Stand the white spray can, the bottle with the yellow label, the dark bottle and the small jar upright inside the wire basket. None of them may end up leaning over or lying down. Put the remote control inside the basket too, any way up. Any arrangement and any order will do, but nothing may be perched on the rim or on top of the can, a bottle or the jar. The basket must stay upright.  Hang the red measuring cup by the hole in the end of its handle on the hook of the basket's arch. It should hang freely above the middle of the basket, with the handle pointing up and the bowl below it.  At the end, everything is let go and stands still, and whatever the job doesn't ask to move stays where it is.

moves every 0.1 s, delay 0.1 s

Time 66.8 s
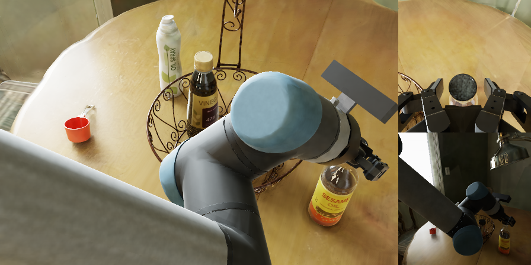C550 R558623346558571540557500418046

R500501501500500501460
R500501501500500501463
R500501501500500500463
R499501500500500500463
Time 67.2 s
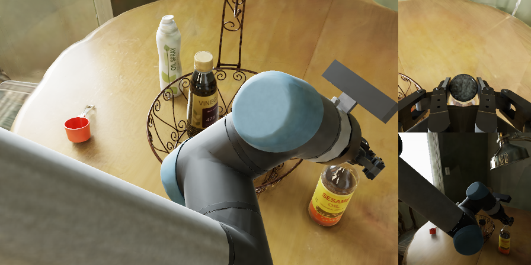C550 R558623346558571540557500418037

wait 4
R499490500
R499479499
R496454498
R494431497
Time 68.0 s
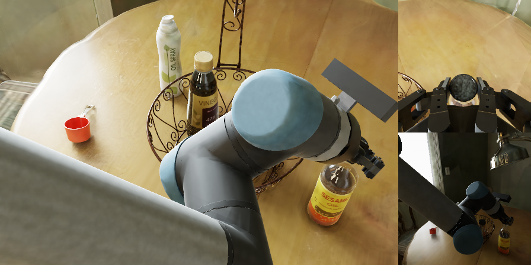C550 R558621346557571540557500418037

R487414498
R481405498
R471412503
R463422508
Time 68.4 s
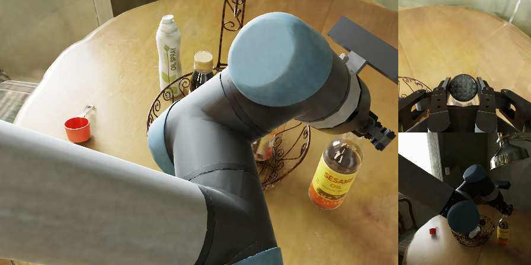C550 R554602346557572540557500418037

R452440517
R442455525
R435477530
R431494533
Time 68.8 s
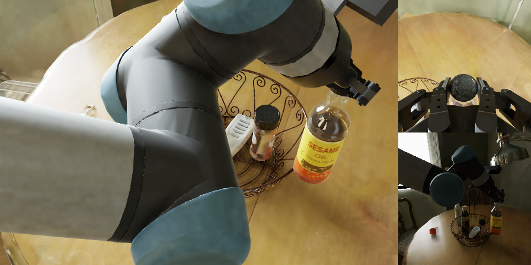C550 R540589351557571540557500418037

R434515532
R439531530
R450548528
R460560527
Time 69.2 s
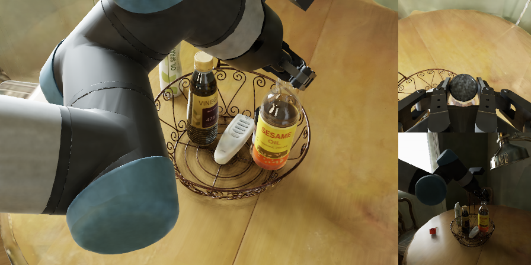C550 R526595357557571540557500418037

R473559521
R482554517
R490538511
R495523506
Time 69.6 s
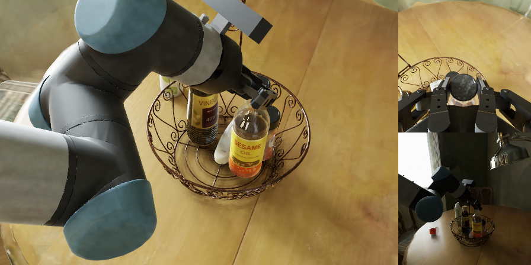C550 R520609362558571540557500418037

R498512503
R499505501
R500501501
hold
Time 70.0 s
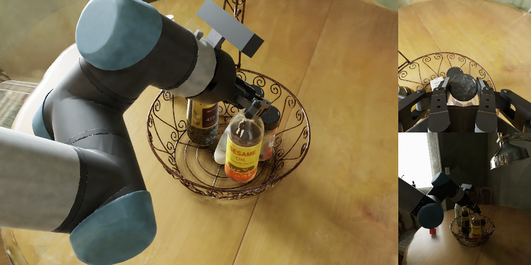C550 R519612363558571540557500418037

hold
R500498500
hold
hold
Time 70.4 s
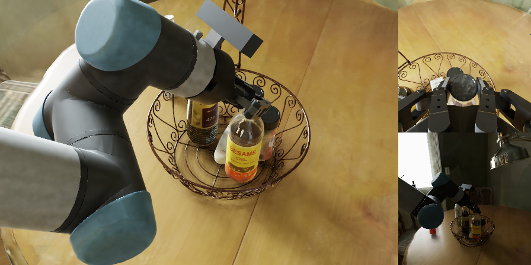C550 R519612363558571540557500418037

R500505500
R500511500
R500516500
R500520499
R500519499
R500517499
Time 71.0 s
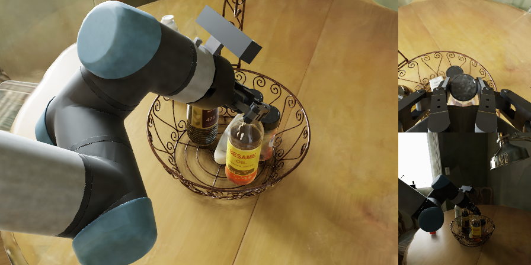C550 R519616363558571540557500418037

R500512500500500500521
R500509500500500500521
R501506500500500500521
R500504500500500501521
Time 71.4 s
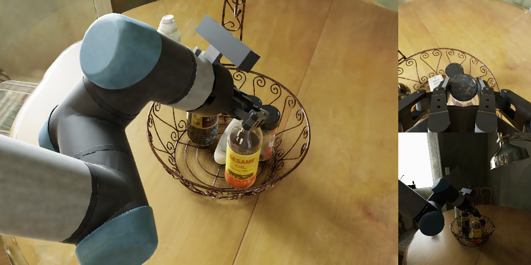C550 R519618363558570540557500418041

R500503499500500501516
R500502499
R500502499
hold
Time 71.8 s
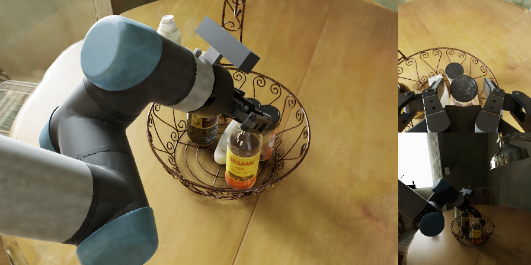C550 R519619363558571541557500418058

hold
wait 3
R495491498
R489483496
R479474498500498499500
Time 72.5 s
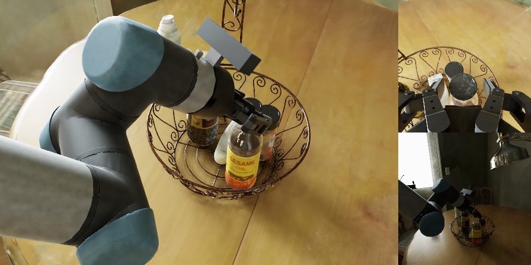C550 R519618362557571540557500418058

R470467501
R458467514500495499500
R448469528500494499500
R437476548500491499515
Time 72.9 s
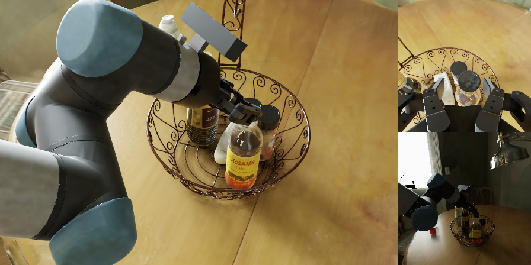C550 R510610364557571542560500420058

R429483564500489500515
R425492578500487500527
R424498587500485500527
R428506594500484499514
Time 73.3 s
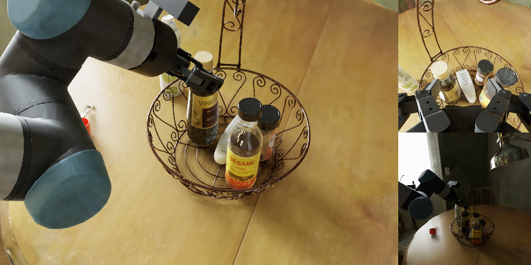C550 R494608378553571547566500425073

R433513599500482499512
R444521598500482499500
R454527596501483500500
R469528579501486500500
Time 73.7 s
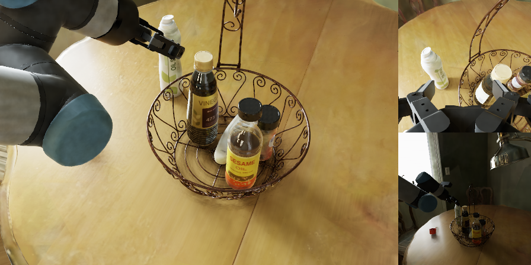C550 R478613403545571554578500437084

R482527564501490500500
R490520543501493500500
R495512527500496500500
R497506515
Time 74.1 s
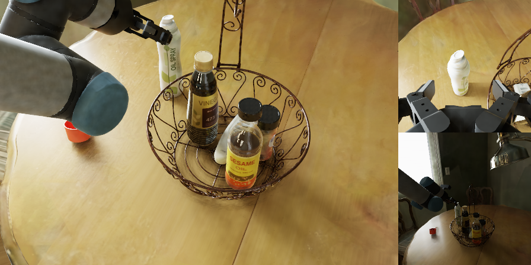C550 R474619415541571557582500442084

R498502508
R498500505
R498499503
R498499503
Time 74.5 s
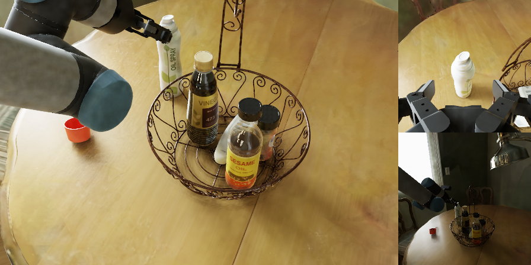C550 R474619416540571557582500443084

R499499502
hold
hold
hold
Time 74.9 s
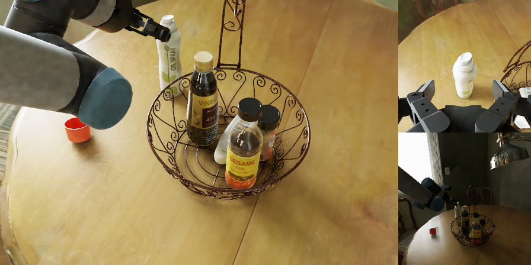C550 R474619417540571558582500443084

hold
R504506504
R508512508
R515523517
R520532525
R521534527
R521534527
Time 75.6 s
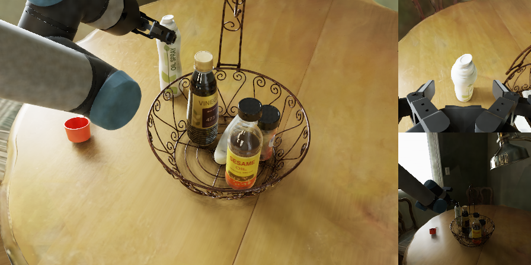C550 R478626422540571558582500443084

R517529522
R514524518
R510517513
R508513510
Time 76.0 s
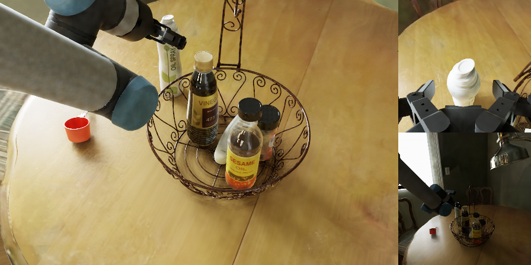C550 R481631427540571558582500443084

R505508507501500500460
R503505504501500500460
R502503503501500500460
R501502501
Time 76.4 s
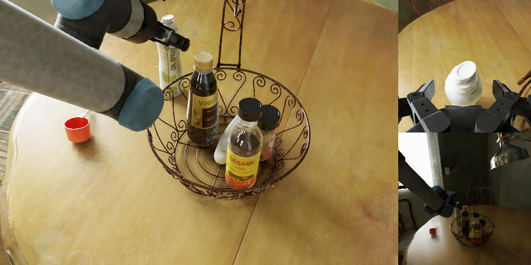C550 R482633428540571558582500443070

R501501501500500500460
R500501500500500500460
R500501500500500500460
R500501500500500500460
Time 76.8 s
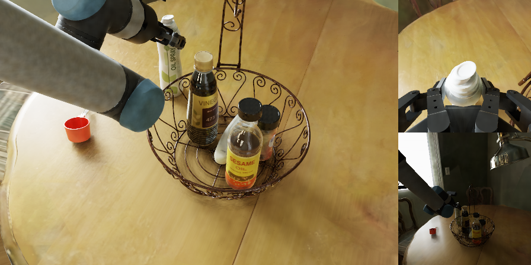C550 R482633428540571558582500443049

R500490499500500500460
R499480498
R494458491
R490438485
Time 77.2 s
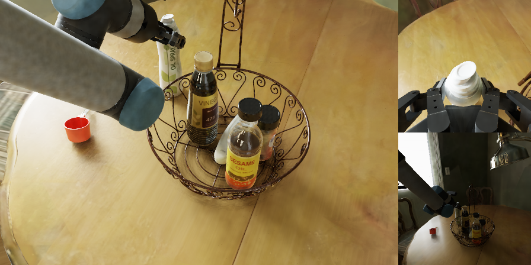C550 R482630428540571558582500443049

R485423471
R480414458
R480418444
R482424434
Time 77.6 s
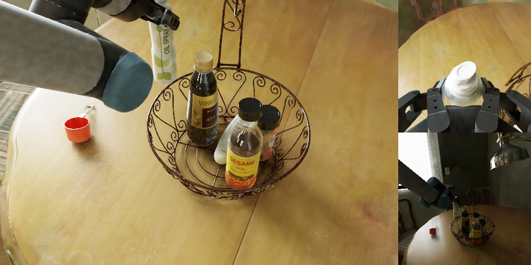C550 R478611419540571558582500443049

R489439424
R495452416
R505470409
R513484405
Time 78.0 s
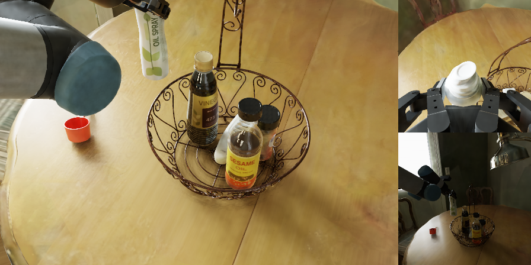C550 R477599403540571558582500443049

R521501409
R527513414
R532528428
R534539439
